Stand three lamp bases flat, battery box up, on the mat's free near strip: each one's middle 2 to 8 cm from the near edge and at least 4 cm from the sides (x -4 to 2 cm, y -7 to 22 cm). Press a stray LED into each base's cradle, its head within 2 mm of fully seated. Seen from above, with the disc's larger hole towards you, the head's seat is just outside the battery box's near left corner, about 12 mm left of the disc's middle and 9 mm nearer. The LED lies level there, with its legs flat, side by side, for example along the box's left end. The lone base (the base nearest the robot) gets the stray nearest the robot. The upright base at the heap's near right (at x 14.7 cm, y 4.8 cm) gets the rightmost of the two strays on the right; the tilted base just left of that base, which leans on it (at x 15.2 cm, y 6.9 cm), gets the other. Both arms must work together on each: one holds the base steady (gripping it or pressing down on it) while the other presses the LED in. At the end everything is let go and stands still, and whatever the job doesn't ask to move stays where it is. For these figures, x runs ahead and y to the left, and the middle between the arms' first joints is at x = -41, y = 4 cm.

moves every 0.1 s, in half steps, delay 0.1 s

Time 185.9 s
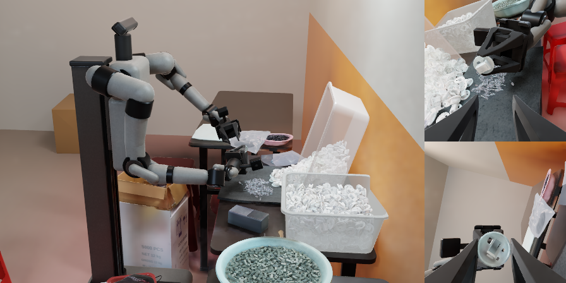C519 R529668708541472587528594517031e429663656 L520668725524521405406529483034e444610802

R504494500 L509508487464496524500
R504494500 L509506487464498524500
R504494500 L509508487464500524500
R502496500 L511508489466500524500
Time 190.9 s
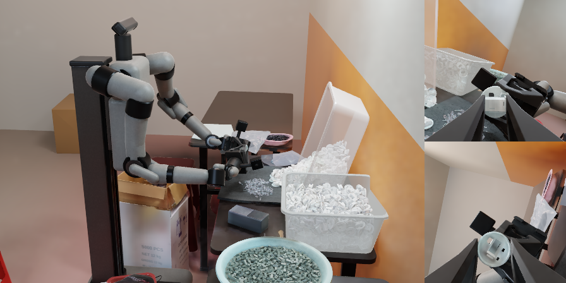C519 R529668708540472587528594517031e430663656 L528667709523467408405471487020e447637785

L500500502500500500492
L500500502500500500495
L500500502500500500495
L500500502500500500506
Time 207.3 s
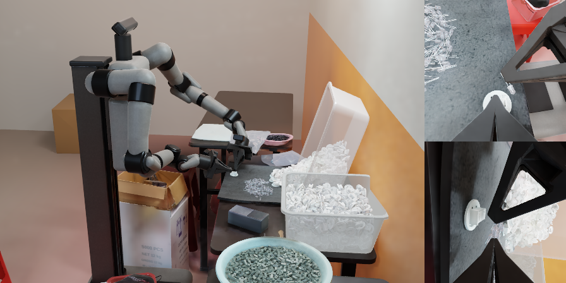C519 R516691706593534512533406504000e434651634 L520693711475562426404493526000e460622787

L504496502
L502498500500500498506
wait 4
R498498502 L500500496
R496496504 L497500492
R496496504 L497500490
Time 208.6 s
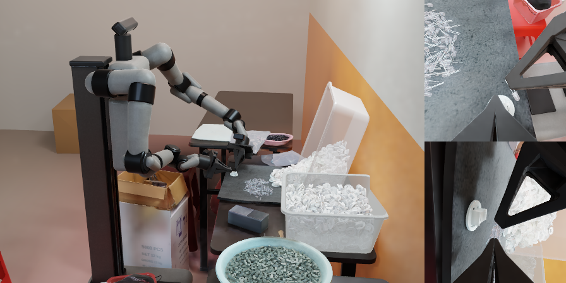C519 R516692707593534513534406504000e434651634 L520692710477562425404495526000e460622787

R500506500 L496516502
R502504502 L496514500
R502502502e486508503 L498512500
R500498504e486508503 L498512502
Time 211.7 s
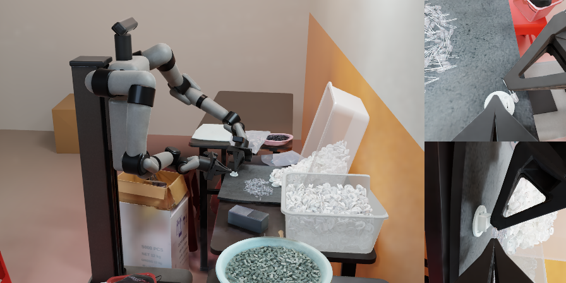C519 R516694708594532513532405504000e432653636 L520695711477562425404495526000e460623787

R500518498 L498506502
R500520496 L498506502
R499524494e482508504 L498506502
R497520490e480510504 L496508504
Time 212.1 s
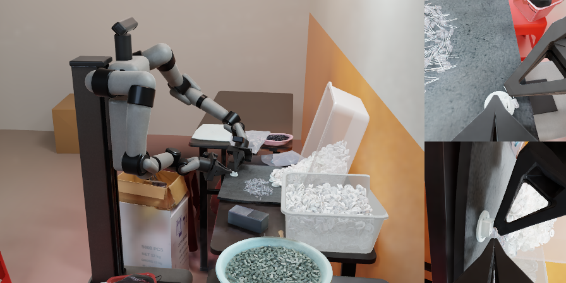C519 R516695709594532514532405503000e432654637 L520695710477562425404495526000e460623787

R493524489 L496508504
R493520491 L498506504
R495518488 L496506504
R495516488 L498506504
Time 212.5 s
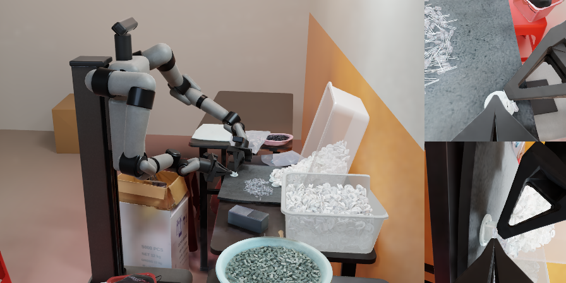C519 R516696709594531514531405503000e430655638 L520695710476561425404495526000e460624787

R495516488 L496506504
R495516488 L498506504
R495516488 L498506504
R495516488 L498506504
R495516488 L498506504
R495516488 L498506504
R495516488 L498506504
R495514488 L498506504
R495514490 L498506504
R495516490 L498506504
R495516488 L498506504
R495514490 L498506504
R495514490 L498506504
R497490490 L498506504
R499464490 L496506504
R501472492 L498506504
R508482499 L496506504
R512486503 L498506504
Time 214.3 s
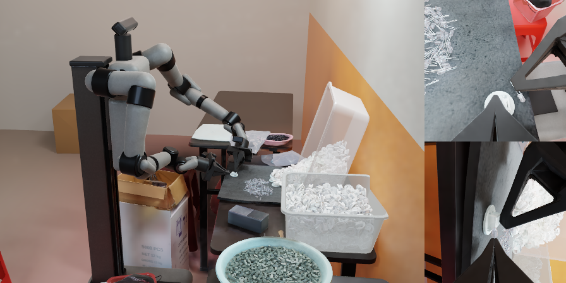C519 R514695707592536512536407504000e430654636 L520695710476561425404495526000e460624786

R513488505 L496506504
R510488503 L499506506
R512486501 L496506504
R512484501 L496506504
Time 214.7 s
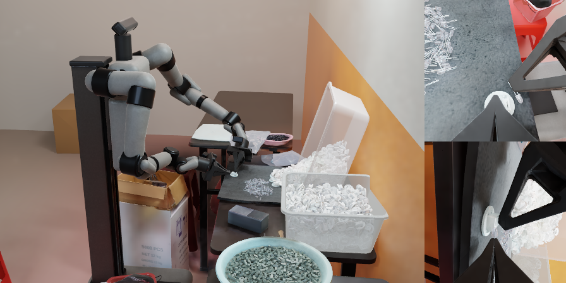C519 R515695707593536512535407504000e430654636 L520695710476561425404495526000e460624786

R512484501 L496506504
R512484501 L496506504
R508488501 L497506506
R504492502 L496506504
R502494502 L496506504
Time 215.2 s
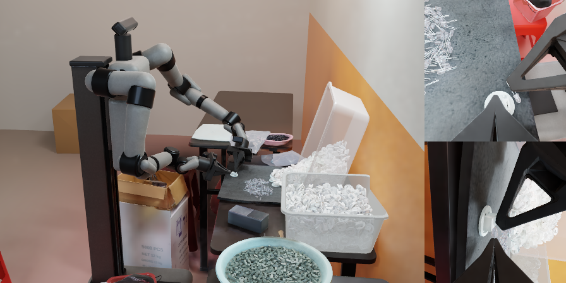C519 R515695707593535512535406504000e430654636 L520695710476561425404495526000e460624786

R502494504 L496506504
R500496502 L496506504
L496506504
L496506504
R500496504 L496506504
L496506504
L496506504
L497506506
L496506504
R504500496 L496506504
R505500491 L496506504
R503500492 L496506504
R499506494 L496506504
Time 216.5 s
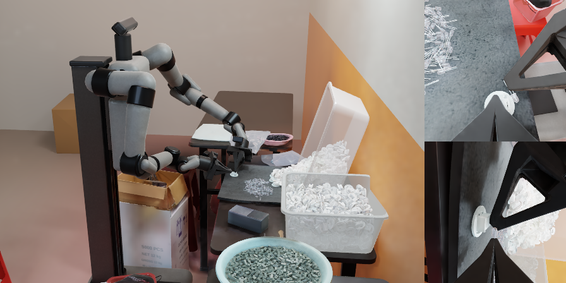C519 R516693707593534512534406504000e430654636 L520695710476561425404495526000e460624786

R496510500 L496506504
R496512500 L496506504
R498514500 L496506504
R498512500 L496506504
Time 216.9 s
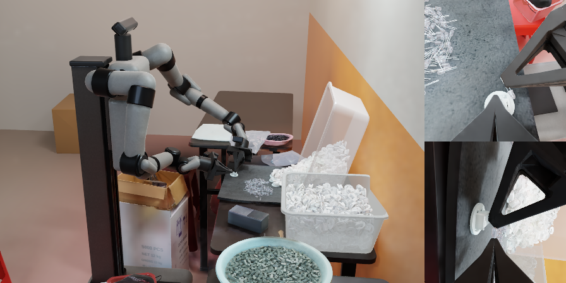C519 R517693706594533512532406504000e431654635 L520695710476561425404495526000e460624786

R496510500 L496506504
R494508503 L496506504
R494508503 L496506504
R494508503 L496506504
R494508503 L496506504
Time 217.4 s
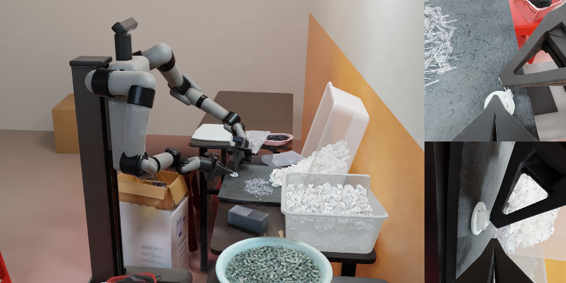C519 R517694706594533512533406504000e430654635 L520695710476561425404495526000e460624786

R496506500 L497506506
R498506500 L496506504
R498506500 L496506504
R498504500 L496506504
L496506504
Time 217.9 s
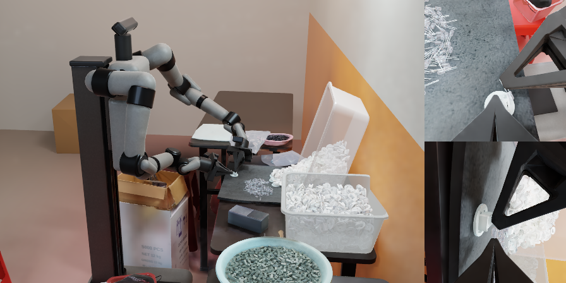C519 R517694706594533512533406504000e430654636 L520695710476561425404495526000e460624786

L496506504
L496506504
R498504498 L496506504
R496506498 L496506504
R494508499 L496506504
R496508498 L496506504
R494508499 L496506504
R496506498 L496506504
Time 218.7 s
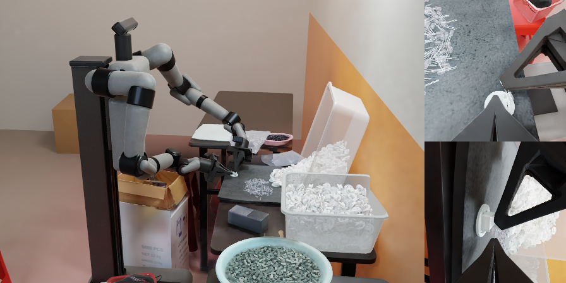C519 R517695706594533512533406504000e430654636 L520695710476561425404495526000e460624786

R496504498 L496506504
R496504498 L496506504
R496504498 L496506504
R496504498 L496506504
R496504498 L496506504
R496504498 L496506504
R496504498 L497506506
R496504498 L496506504
R496504498 L496506504
R498504498 L496506504
R496504498 L498506504
R498506498 L496506504
R498508500 L496506504
R500510500 L499506506
R500512500 L499506506
R500510500 L498506504
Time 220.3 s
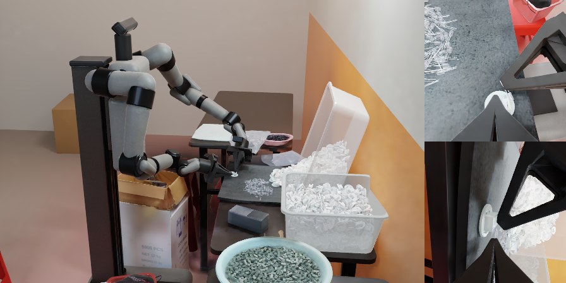C519 R516696706594532512532405504000e429655636 L520695710476561425404495526000e460624786

R500510500 L499506506
R500510500 L499506506
R500508500 L498506504
R502508500 L499506506
R502508500 L499506506
R500508500 L499506506
R500508502 L499506506
R500506500 L499506506
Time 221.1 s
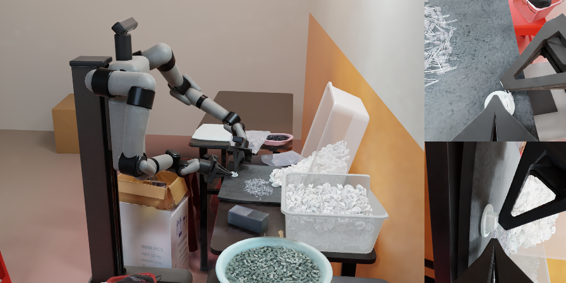C519 R516696706594532512532405504000e429655637 L520695710476561425404495526000e460624786

L498506504
R502494500 L499506506
R504494500 L497506506
R504494500 L498506504
R502494502 L499506506
R502494502 L499506506
R502496500 L498506504
L498506504
L499506506
L496506504
R502500500 L499506506
R502502502 L498506504
R500506500 L499506506
R498510498 L499506506
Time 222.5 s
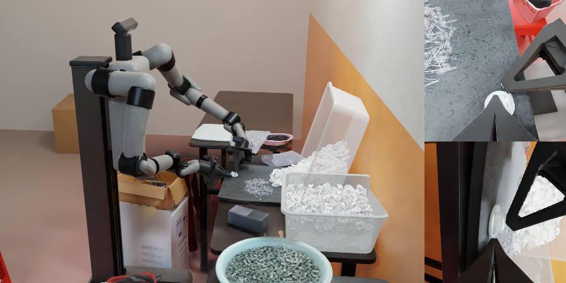C519 R516698706593534512534406504000e429655637 L520695710476561425404495526000e460624786

R498510498 L498506504
R498508498 L499506506
R498508498 L497506506
R498508498 L496506504
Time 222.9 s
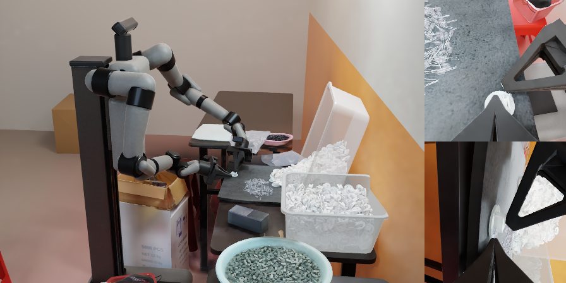C519 R516698706594533512533406504000e429655637 L520695710476561425404495526000e460624786

R498508498 L498506504
R498508500 L498506504
R498506500 L499506506
R498506500 L496506504
R498506500 L498506504
R498506500 L499506506
R498506500 L497506506
R498506500 L498506504
R498506500 L496506504
R498506500 L496506504
R498504500 L496506504
R498504500 L496506504
R500502500 L496506504
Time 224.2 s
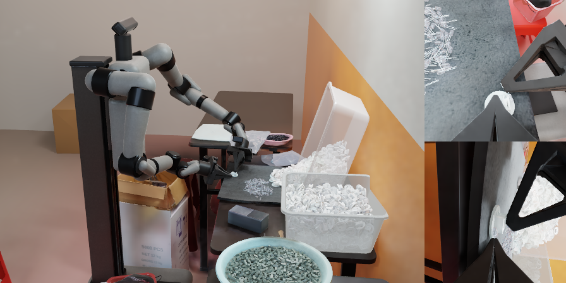C519 R516698706594532512532405504000e429655637 L520695710476561425404495526000e460624786

R500498500 L496506504
R496494500500498502514 L496506504
R492492499500500502509 L496506504
R488484497500500500505 L500502504
R482480498 L502498502
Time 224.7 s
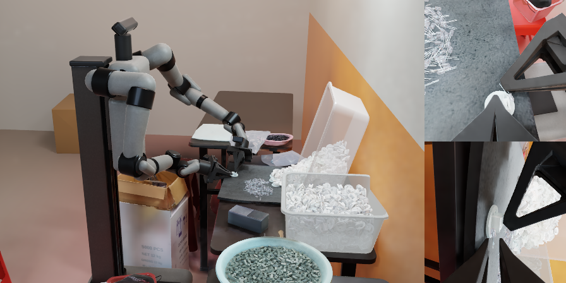C519 R516697707593533513533406503009e429655636 L520695710476561425404495526000e460624786

R492472497 L506494499
R502466496 L508490499
R507462487504502498500 L508480497
R508460479510502499500 L506468495
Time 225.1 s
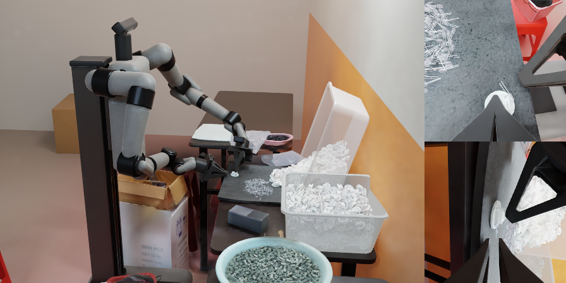C519 R512695707592536513536407503008e428654634 L520695710477562425403494525000e460623786

R506470479508502499500e486494479 L503466494
R508474477508504499500e484496482 L513468487502500498521
R504472477512504501500 L520470480506500497521
R502474480516502502500 L528472475508500497514
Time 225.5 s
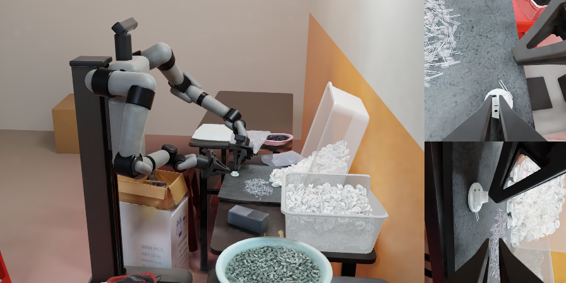C519 R513691702592537514538407497008e426653630 L521694712477565428403491523013e461621787

R507476475516504502500 L531474471508498495500
R511474475518506502500 L531476467508498495500
R508478485514504499500 L521478474506500495500
R512482485514504501500 L523476473504500496500
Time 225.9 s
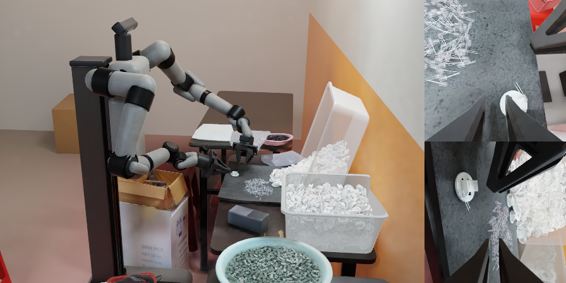C519 R514688698590540516542410485008e423652626 L526692709479571433403489520020e464620785

R516484480521506504500 L528480475508498497500
R520478478523508504500 L529480471508498495500
R520482480523506504500 L529476469508498495500
R518486480525506505500 L529478473510496495500
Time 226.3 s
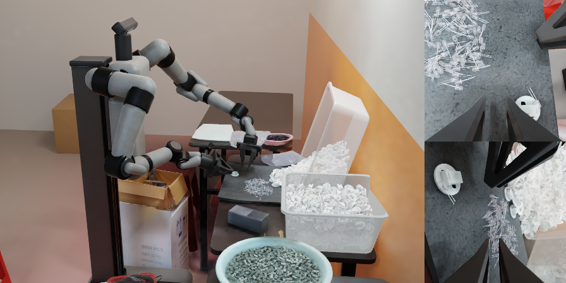C519 R516688694589542518546416472008e420652625 L530692707481576438402489516020e467619782

R522484476523508504500 L529480473508496495500
R520484480523510506500 L529478471508498495500
R518486480523510508500 L529480471508498495500
R520484480523510506500 L527478471508498495500
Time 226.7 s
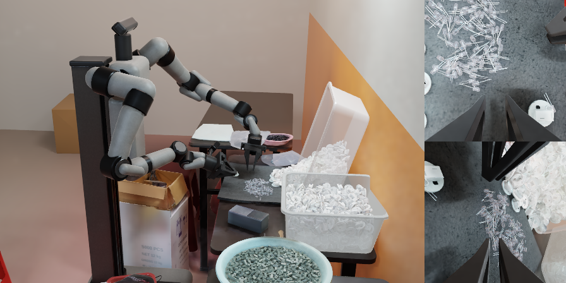C519 R520688690587545521550425456008e417652624 L535691705484582444401488511020e471618778

R518486482523510506500 L529478471508498495500
R518488482525512507500 L529480471510498495500
R515486486519510506500 L523480471506498495500
R515484486519510504506 L523478471506498495500
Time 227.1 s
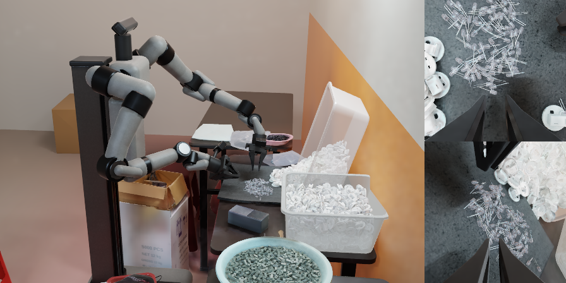C519 R523688685585548521551436442008e414654626 L540690702487586451401489506020e475617773

R516488482523514508506 L528482475508498495500
R516488482519512506500 L523480473506498495500
R515486486519514506500 L521478470506500495500
R516488478521518508500 L525482471508498495500
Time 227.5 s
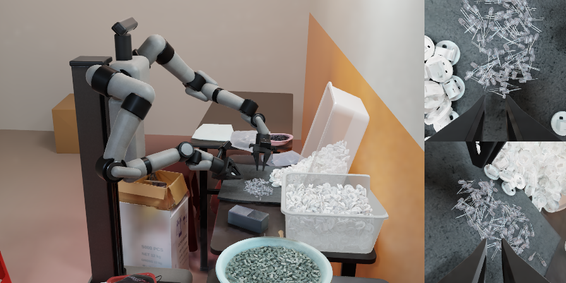C519 R525688682584550522549448430014e412656628 L544690700490589456401490502020e478616768

R514490480517516506500e501508512 L521480474506498497500
R514488482519516504500e501508512 L521478470506500495500
R517488474519520506500 L525480471508498495500
R519486470514520503500 L521482472506498497500
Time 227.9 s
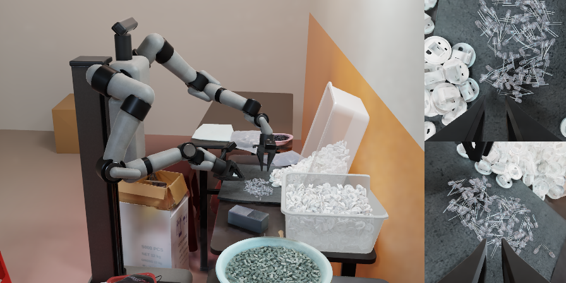C519 R527689678582553520545462419014e411658632 L549689699493593463400492497020e481615763

R512488479517520504500 L521480470506500495500
R513490474521524506500 L523480469508498495500
R515488474515520505500 L519480472506500497500
R514486476514520503500 L519478468506500495500
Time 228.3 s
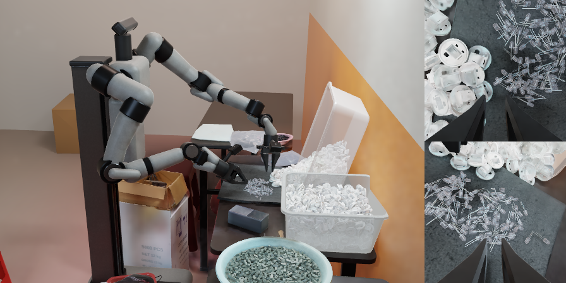C519 R529690673581556516535475410014e410661638 L553689696496595469400494493020e484614756

R513488474519522504500 L521480472508498495500
R513490472515522505500 L519482472506500495500
R512488479514520503500 L519482470504500496500
R512490477514520503500 L517484474504500498500
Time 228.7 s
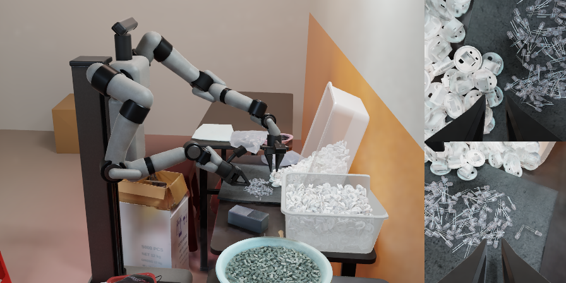C519 R531690669581558513524488404014e411663645 L557688694499597475401496489020e486612750

R511492475512520503500 L515484474504500498500
R512492481510516503500 L513484474
R510496481508514503500 L510486477500502496500
R510496479506514501500 L508490481
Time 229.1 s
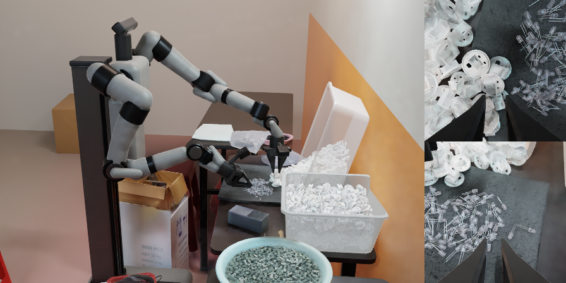C519 R532690666580559510514498401014e412664651 L559689693500598480401497488020e487611745

R507494485504510502500 L508488481
R505498489502506500500 L508490483
R507500489 L508492485
R507500491500504500500 L507494485
